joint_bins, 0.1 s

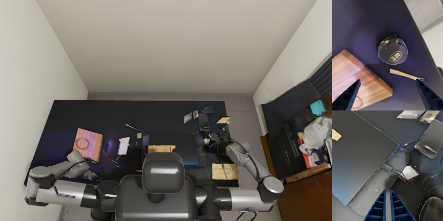R joints 0 -93 13 -112 83 -38 63, 368 -334 158, 40 35 -85, 66 -75 0, 6. L joints -58 107 -98 -120 -122 -43 -13, 218 508 94, 9 24 -97, -83 56 6, 84. Camera -96 -41 1402, 51 0 -86, 1 -100 0

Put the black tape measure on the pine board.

128 128 128 128 128 128 128 15 129 130 127 128 128 131 128 214
